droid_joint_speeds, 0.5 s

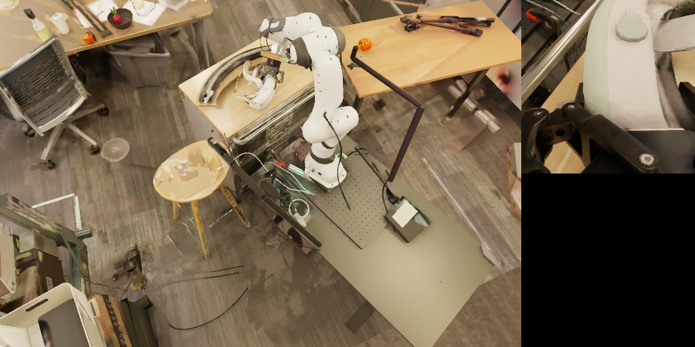R joints -16 25 -7 -109 32 89 25, -36 -459 214, 69 40 -61, 50 -87 0, 82. Camera 778 449 1584, -30 -35 -89, -76 65 0

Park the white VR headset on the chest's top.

[0.00, 0.01, -0.01, 0.01, 0.00, -0.01, 0.00, 0.00]
